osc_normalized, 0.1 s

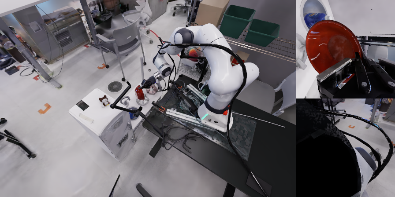R 590 18 212, 43 82 -37, 19 32 93, 7. Camera 46 609 1172, 35 -46 -81, -80 -61 0

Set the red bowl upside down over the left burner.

[0.003, 0.009, -0.009, 0.015, -0.008, -0.005, 1.00]
